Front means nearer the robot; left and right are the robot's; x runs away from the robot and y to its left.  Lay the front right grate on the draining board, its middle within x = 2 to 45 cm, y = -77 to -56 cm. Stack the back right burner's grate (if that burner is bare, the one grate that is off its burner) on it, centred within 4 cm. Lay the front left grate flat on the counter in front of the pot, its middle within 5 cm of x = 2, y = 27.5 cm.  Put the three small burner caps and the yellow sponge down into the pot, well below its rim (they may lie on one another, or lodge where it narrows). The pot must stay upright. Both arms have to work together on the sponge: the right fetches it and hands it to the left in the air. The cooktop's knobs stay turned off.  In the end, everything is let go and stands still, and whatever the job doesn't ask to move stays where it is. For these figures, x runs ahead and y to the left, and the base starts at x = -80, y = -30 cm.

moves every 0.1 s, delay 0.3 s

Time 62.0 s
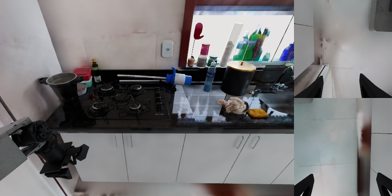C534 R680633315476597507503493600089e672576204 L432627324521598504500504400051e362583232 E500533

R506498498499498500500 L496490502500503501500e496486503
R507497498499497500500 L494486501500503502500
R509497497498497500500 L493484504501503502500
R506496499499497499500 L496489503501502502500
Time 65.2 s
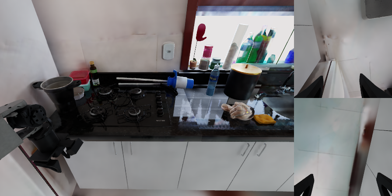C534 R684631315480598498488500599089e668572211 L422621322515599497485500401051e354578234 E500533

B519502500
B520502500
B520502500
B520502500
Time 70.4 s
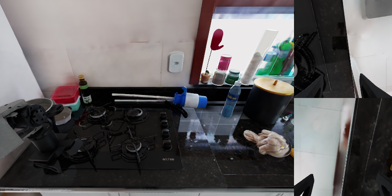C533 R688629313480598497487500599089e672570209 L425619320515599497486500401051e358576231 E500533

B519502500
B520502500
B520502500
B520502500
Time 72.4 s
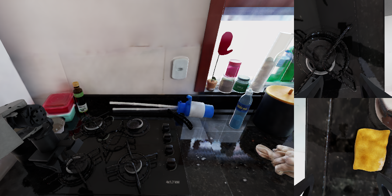C534 R689630318480598497487500599089e673571214 L426620325515599497486500401051e359577236 E500533

B519502500
B519502500
B514502500
B510502500
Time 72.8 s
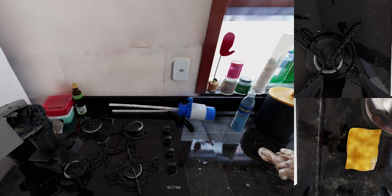C533 R690630318480598498487500599089e674571214 L427620326515599497486500401051e360577237 E500533

B505501500
hold
hold
E501605
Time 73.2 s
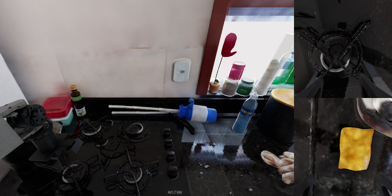C532 R686627319480598498488500599089e670568215 L424617327515599497485500401051e356574238 E500536

E501605
E500559
E500510
hold
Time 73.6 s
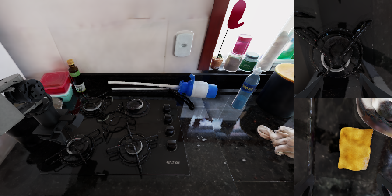C543 R692625312480598497487500599089e676566208 L429615317515599497486500401051e362572228 E500545

hold
R501510504500501500500 L499508502500499500500
R502519508499502500500 L499515505500498500500
R504524509499503499500 L499521505499497500500
R505523511499503499500 L500524505499497500500
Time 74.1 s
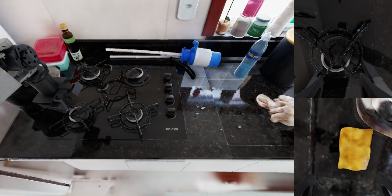C554 R692628315480598499488499599089e676566211 L429617321515599498486500401051e362574233 E500554

R503512507 L501515503
R503510504 L500512502e500498502
R502513506 L500514501e499496501
R502518503499501499500 L499510502
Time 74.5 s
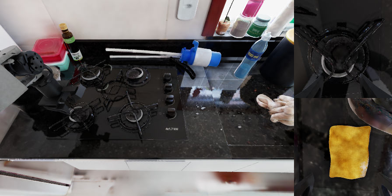C554 R693638318480598497492501600089e676560216 L429624323516599497489499401051e362576233 E500554

R501511500 L498503503
R500507501 L498504502
R500508501e500487509 L499506501
R501508501e499485510 L499507500
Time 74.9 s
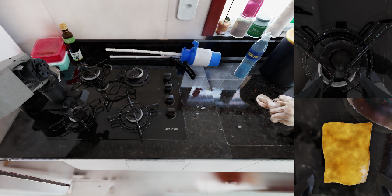C554 R693643319480598497492501600089e676556221 L429629323515599497489499401051e363577233 E500554

R501504502e499486509 L500508499
R501499507 L500508499
R499499508 L499507500
R499505502 L499507500
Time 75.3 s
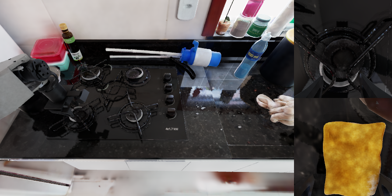C554 R693648317480598496493503600089e676552223 L429630323515599498490499401051e363577233 E500554

R501506498 L500505500e499496501
R501503498e499494504 L501504499e499496502
Re500495503 L499498502
R500498501 L498498502
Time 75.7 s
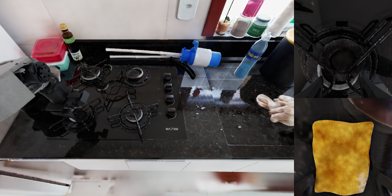C554 R693648320481598498493500600089e676550226 L429634323515599497490499401051e363577233 E500554

R499496504
R499498502
hold
hold
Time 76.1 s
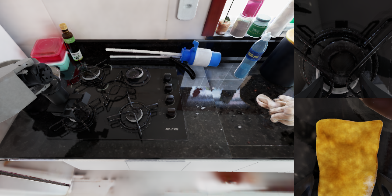C554 R693649319480598498493501600089e676549226 L429633323515599497490499401051e363576233 E500554

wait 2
R500500500500500500460 L500500500500500500460
R500500500500500500460 L500500500500500500460
R500500500500500500460 L500500500500500500464
R500500500500500500460 L500500499500500500468
